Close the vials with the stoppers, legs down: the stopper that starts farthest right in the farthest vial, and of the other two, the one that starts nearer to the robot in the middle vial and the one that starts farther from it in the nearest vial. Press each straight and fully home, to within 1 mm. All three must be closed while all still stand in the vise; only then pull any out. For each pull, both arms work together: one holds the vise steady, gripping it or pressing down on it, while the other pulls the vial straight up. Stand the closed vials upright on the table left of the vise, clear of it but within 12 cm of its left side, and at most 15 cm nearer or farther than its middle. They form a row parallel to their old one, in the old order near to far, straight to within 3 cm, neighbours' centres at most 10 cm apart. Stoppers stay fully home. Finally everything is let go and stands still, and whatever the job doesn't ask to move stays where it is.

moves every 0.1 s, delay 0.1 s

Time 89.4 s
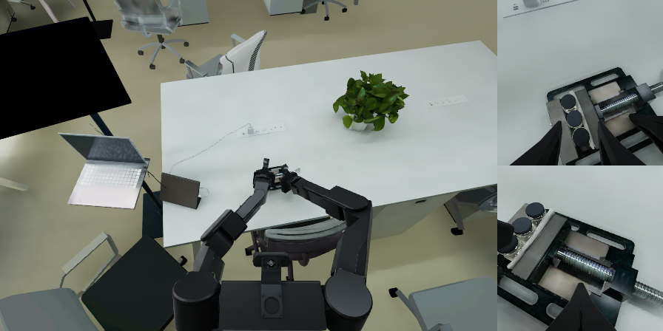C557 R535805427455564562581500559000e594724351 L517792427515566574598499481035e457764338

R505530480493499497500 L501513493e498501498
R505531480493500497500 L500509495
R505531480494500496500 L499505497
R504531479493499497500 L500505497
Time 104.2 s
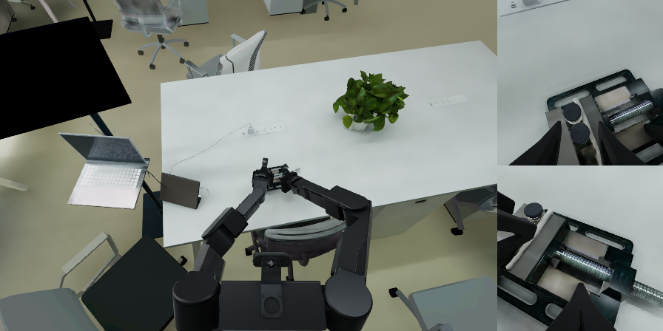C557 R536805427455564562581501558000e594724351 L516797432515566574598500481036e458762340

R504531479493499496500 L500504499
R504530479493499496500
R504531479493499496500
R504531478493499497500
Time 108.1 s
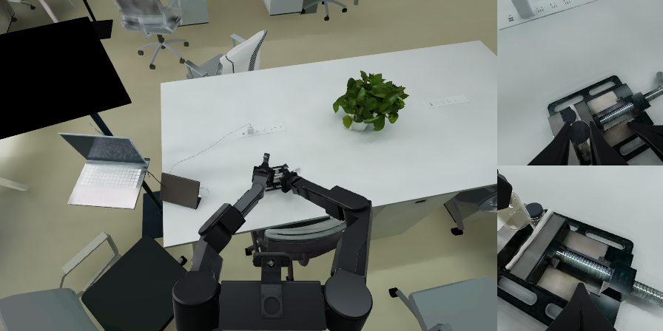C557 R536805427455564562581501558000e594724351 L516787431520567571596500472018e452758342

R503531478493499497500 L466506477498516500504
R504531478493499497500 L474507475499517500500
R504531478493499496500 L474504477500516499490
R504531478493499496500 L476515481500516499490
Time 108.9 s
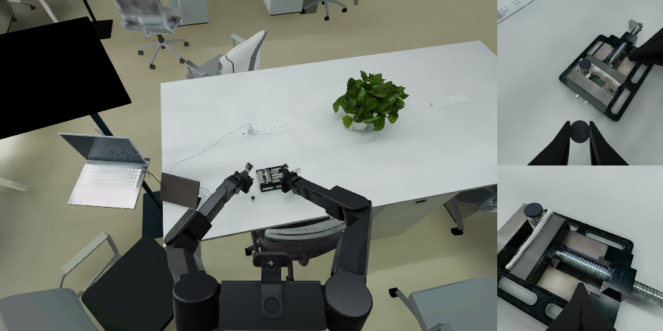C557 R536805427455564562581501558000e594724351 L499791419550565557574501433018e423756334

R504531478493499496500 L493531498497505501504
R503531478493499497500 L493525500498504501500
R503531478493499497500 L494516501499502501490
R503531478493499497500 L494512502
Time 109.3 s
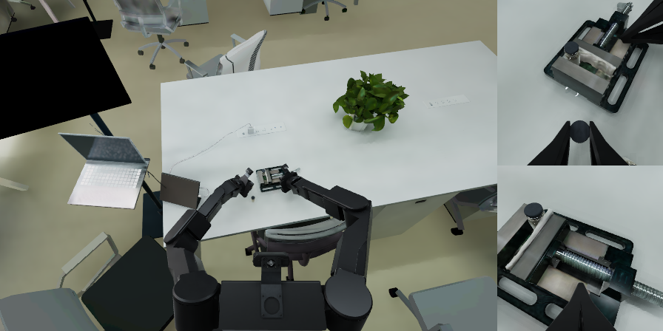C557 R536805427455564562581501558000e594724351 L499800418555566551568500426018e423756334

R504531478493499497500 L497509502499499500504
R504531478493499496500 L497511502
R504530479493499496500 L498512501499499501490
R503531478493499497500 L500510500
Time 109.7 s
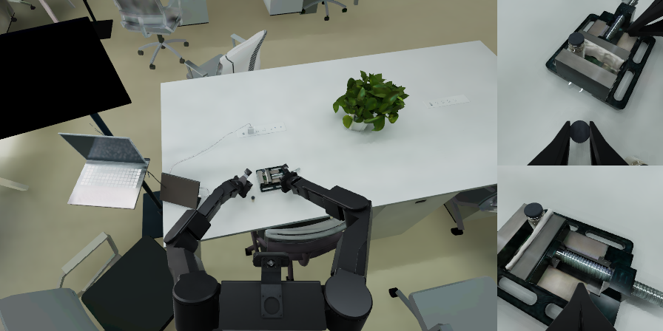C557 R536805427455564562581501558000e594724351 L498802418555566551568500427018e423756334

R503531478493499497500 L501509499499500500504
R504531478493499496500 L502511498
R504531478493499496500 L502510498499500501490
R503531478493499497500 L503509498
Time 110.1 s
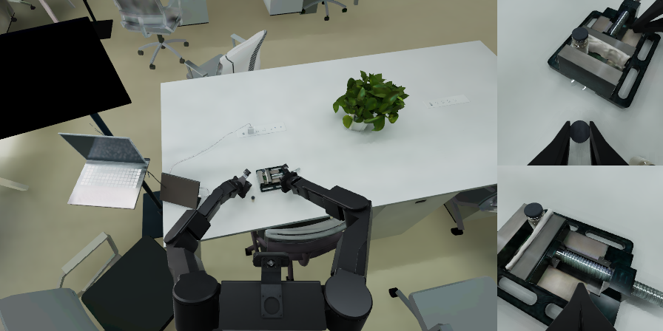C557 R536805427455564562581501558000e594724351 L497804419555566551568500427018e423756334

R503530478493499497500 L504506498499500500504
R504531478493499497500 L504506498e506507497
R504530478493499497500 L505506498499500500490
R504531478493499496500 L506505498
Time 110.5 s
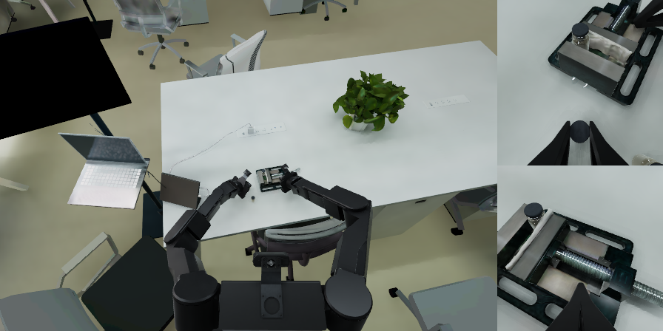C557 R536805427455564562581501558000e594724351 L497804419554566552568502427018e423756334

R504531478493499496500 L505507495498500499504
R504530478493499497500 L501506496
R503530478493499497500 L500503499499500500490
R504531478493499497500
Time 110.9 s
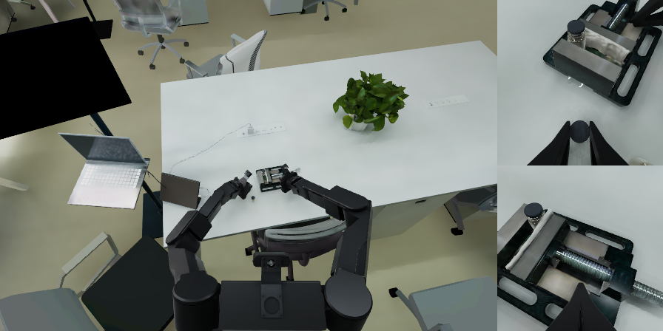C557 R536805427455564562581501558000e594724351 L498806418555567551568500427018e424758334

R503531478493499497500 L501499500500500500504
R504531478493499496500
R504531478493499496500 L501500500500500500490
R504531478493499497500 L501500500500500500527
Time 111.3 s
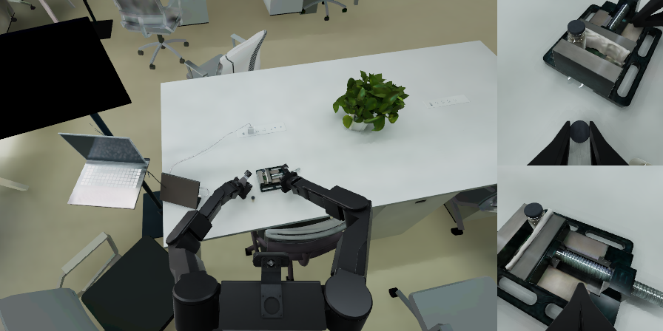C557 R536805427455564562581501558000e594724351 L498806418555567551568500427018e424758334

R503530478493499497500 L501499500500500500528
R504531478493499496500 L500500500500500500520
R504531478493499497500
R504531478493499497500
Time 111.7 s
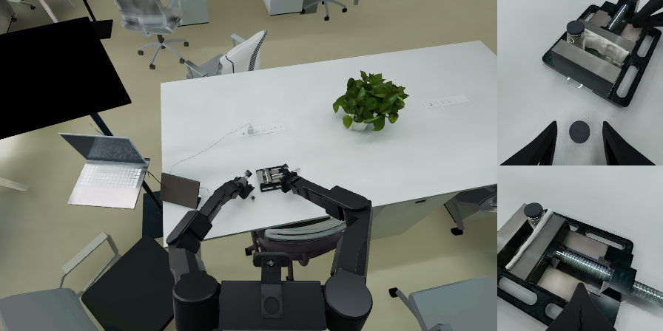C557 R536805427455564562581501558000e594724351 L498806418555567550568499427044e425758334

R504531478493499496500
R504531478493499496500
R504531478493499497500 L497478503
R503530478493499497500 L495457506
R504531478493499496500 L508449512503494499500
R504531478493499497500 L512453521504487501500
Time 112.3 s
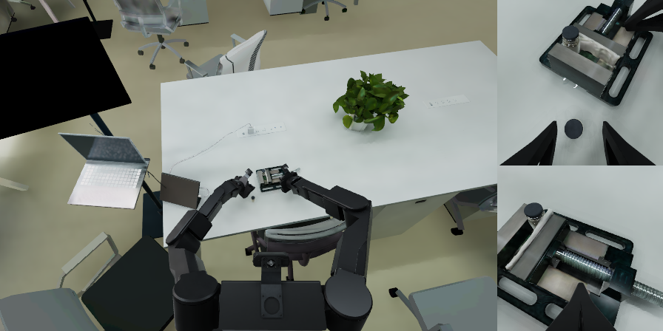C557 R536805427455564562581501558000e594724351 L498800418552569549570498429044e425758335

R504531478493499497500 L526470521502488500492
R504531478493499496500 L539479522501489498492
R504531478493499496500 L534484527501487499495
R503531478493499497500 L521490528501487501500
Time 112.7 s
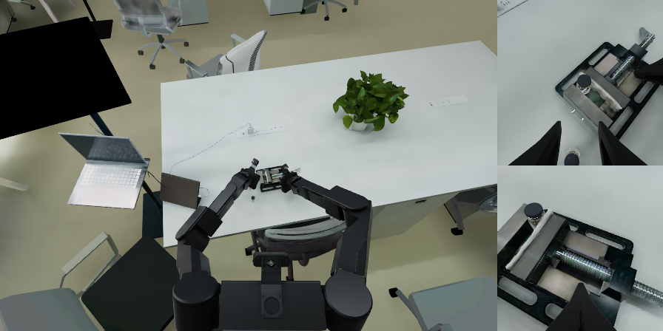C557 R536805427455564562581501558000e594724351 L507792426541569560583499444036e434757339

R503531478493499497500 L511494520500491501500
R504530478493499497500 L508499516500492501500
R504531478493499496500 L506503515501491501500
R504531478493499496500 L509503513500493500500
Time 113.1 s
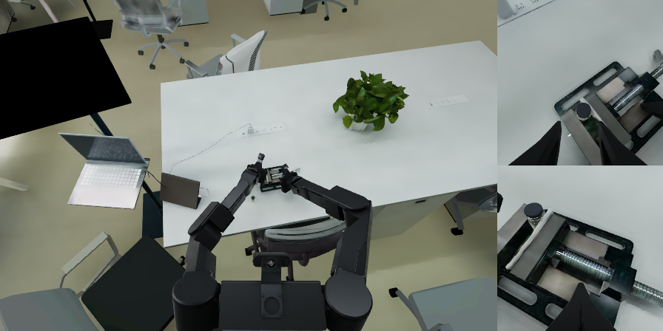C557 R536805427455564562581501558000e594724351 L512792432531570565590500457036e446756343

R503531478493499497500 L509500511500495500500
R503531478493499497500 L503497511501495501500
R504531478493499497500 L500497509502497500500
R504531478493499496500 L500499506503499499500
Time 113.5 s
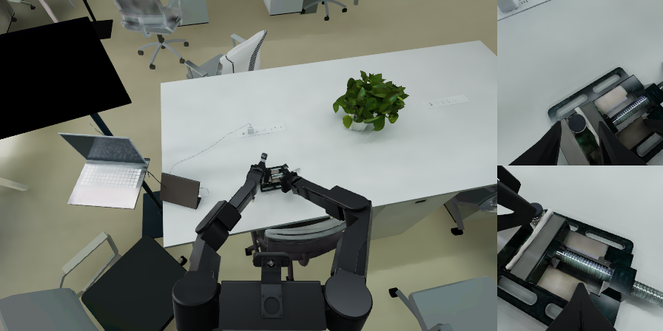C557 R536805427455564562581501558000e594724351 L515795435527570567593499463036e452756344

R504531478493499496500 L498502505
R503530478493499497500 L499505503502500500500
R503531478493499497500 L500506502
R504531478493499497500 L500504500
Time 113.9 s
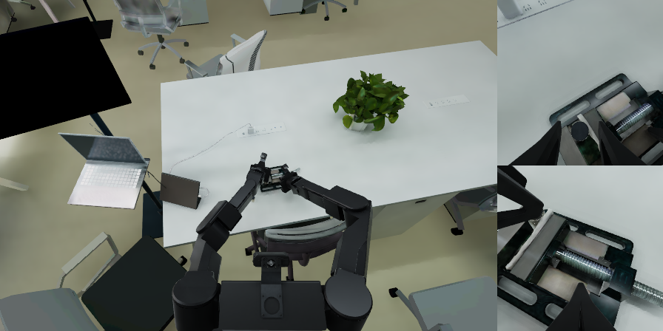C557 R536805427455564562581501558000e594724351 L515795437527567569593500464036e453756344

R504531478493499497500 L500503499
R504531478493499496500 L500502500
R504531479493499496500
R504531478493499497500
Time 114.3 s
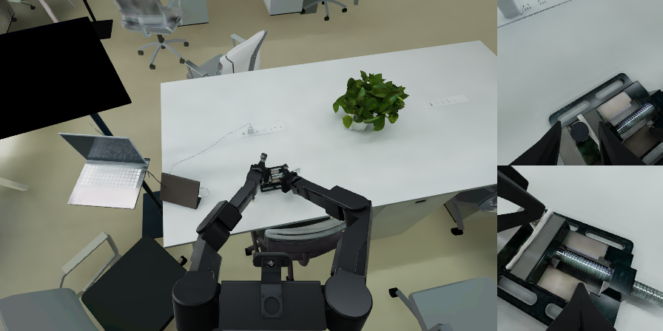C557 R536805427455564562581501558000e594724351 L515796436527567569593500464036e453756344

R504531478493499497500
R504531478493499496500
R504531479493499496500
R504531478493499497500
R504530478493499497500 L500502500
R504531478493499496500 L500505500
R504531479493499496500 L500508500
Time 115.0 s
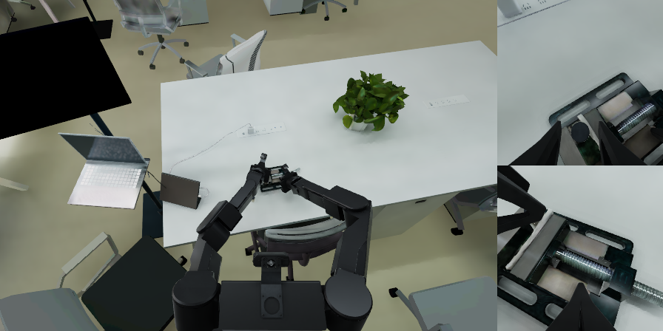C557 R536805427455564562581501558000e594724351 L515796437527567570593500464036e453756344

R503531478493499497500 L500510499
R504531478493499497500 L500508499
R504531478493499496500 L499506498
R504531479493499496500 L499503499
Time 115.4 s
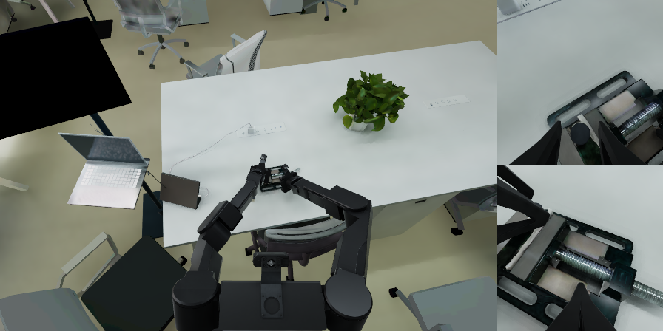C557 R536805427455564562581501558000e594724351 L515798437527567570593500464036e454756344

R503530478493499497500 L500502499
R504530478493499497500 L499502499
R504531478493499497500
R504531478493499496500
R504531478493499496500
R503530478493499497500
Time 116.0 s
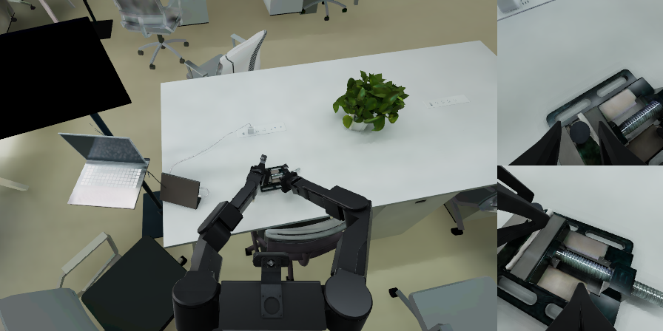C557 R536805427455564562581501558000e594724351 L515799437527567569593500464036e454757344

R503530478493499497500
R504531478493499497500 L500500500501500500475
R504531478493499497500 L500500500501500500475
R504531478493499496500 L500500500500500500487
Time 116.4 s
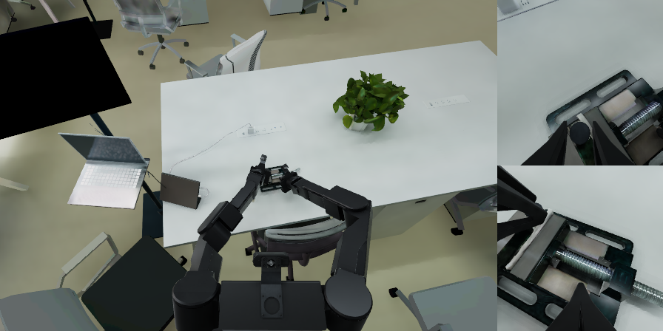C557 R536805427455564562581501558000e594724351 L515799437527566570593500464021e454757344

R504531478493499496500 L500500500500500500493
R504531478493499497500 L500500500500500500493
R503530478493499497500 L500500500500500500493
R504531478493499497500 L500496502500500500504
R503531478493499497500 L501493503
R504531479493499496500 L501488505500500500490
R504531478493499496500 L502484507
R504531478493499496500 L502480507501500500504
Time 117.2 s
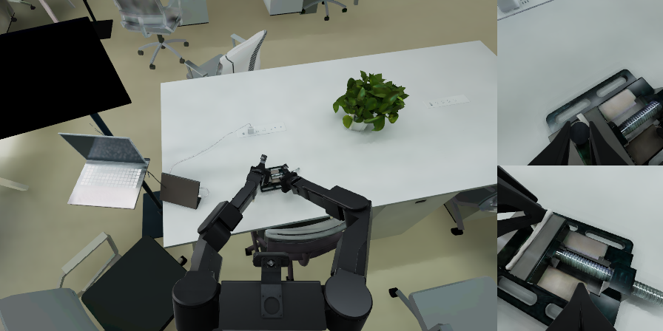C557 R535805427455564562581501558000e594724351 L515799437527567569593500464018e454756344

R504531478493499497500 L503475507
R504530478493499497500 L502470506
R504530479493499496500 L501468504503501499500
R504531478493499496500 L501474505504501499500
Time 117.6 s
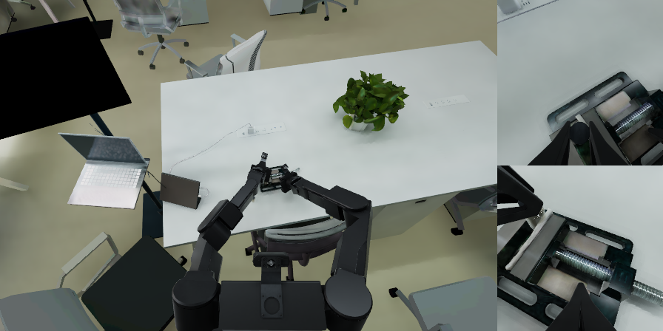C557 R535805427455564562581501558000e594724351 L516795436526569567594500465018e454755345

R504531478493499497500 L501479506504501498500
R504531478493499497500 L498486506
R504531478493499496500 L497487506
R504531479493499496500 L496488506
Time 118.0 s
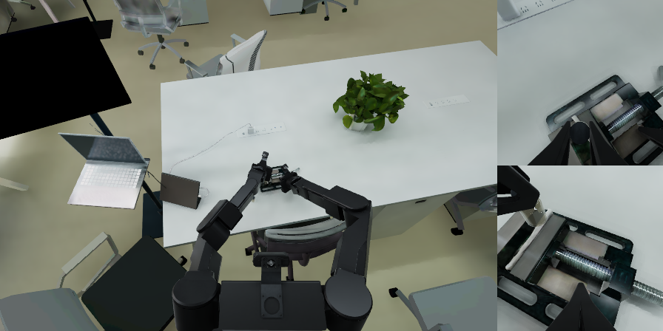C557 R535805427455564562581501558000e594724351 L517792436527568568593499463018e453755345

R504531478493499497500 L496488507502499500490
R504530479493499496500 L495490506
R504531479493499496500 L496493504501499500504
R504530478493499497500 L497498502
